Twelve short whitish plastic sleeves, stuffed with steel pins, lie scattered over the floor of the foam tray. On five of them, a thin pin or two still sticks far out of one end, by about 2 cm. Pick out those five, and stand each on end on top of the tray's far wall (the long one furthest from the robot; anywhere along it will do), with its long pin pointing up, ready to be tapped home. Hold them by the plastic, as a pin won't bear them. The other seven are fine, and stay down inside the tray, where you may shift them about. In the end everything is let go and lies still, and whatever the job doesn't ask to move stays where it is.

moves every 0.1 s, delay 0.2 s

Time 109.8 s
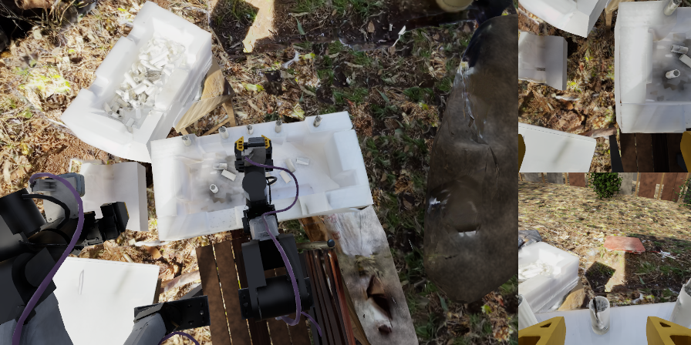C577 R499690317493515599600500508046 L420647261492588547599500516093

hold
hold
hold
hold
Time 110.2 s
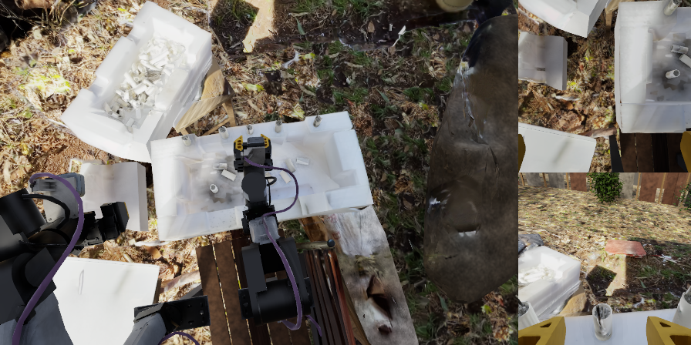C577 R498688317492513599600500508046 L420647261492588547599500516093

hold
hold
hold
hold
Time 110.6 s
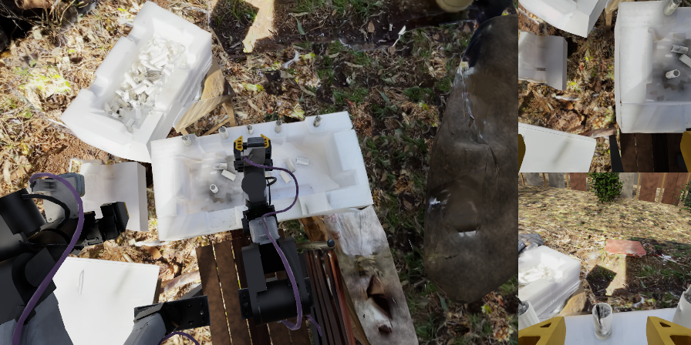C577 R498688317492513599600500508046 L420647261492588547599500516093

hold
hold
hold
hold
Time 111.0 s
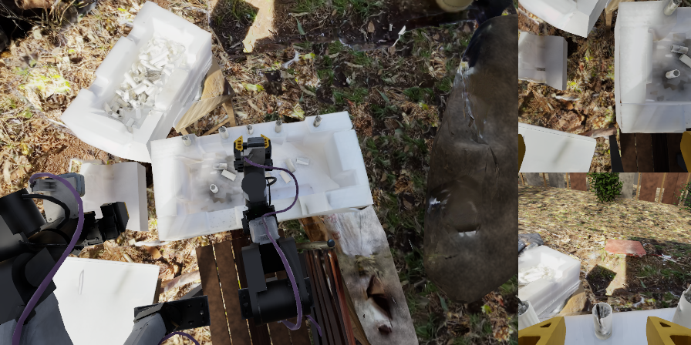C577 R498688317492513599600500508046 L420647261492588547599500516093

hold
hold
hold
hold
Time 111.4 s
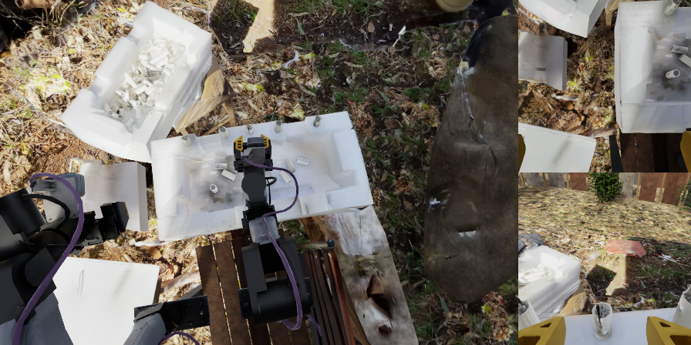C577 R498688317492513599600500508046 L420647261492588547599500516093

done
